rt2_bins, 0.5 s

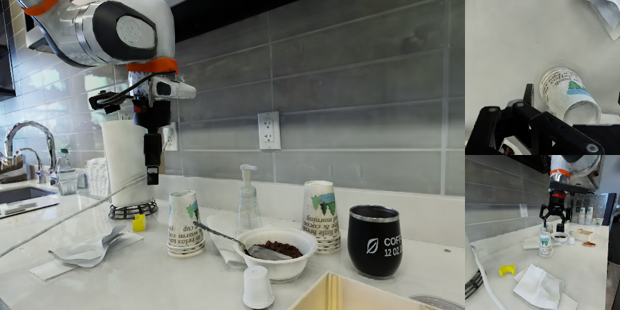R 210 -404 182, 15 1 -99, 87 -47 13, 88. Camera -311 -142 275, 72 -69 -9, -70 -72 -6

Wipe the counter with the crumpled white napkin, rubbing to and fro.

0 160 152 123 132 135 82 0
